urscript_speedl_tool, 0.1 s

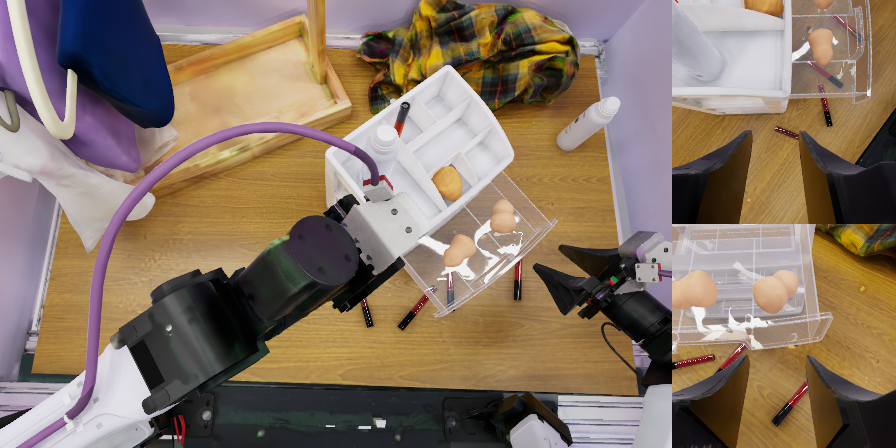R 329 628 105, -55 32 77, 81 0 58, 45. L 43 514 97, 66 58 48, 59 -1 -81, 39. Camera 826, 1 97 24, 100 -1 0

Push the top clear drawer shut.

speedl(in_tool([0.023, 0.029, 0.030, -0.14, 0.01, 0.01]), a=5) # right
rq_move(117) # right
speedl(in_tool([-0.055, -0.046, -0.091, 0.03, 0.01, -0.02]), a=5) # left
rq_move(142) # left
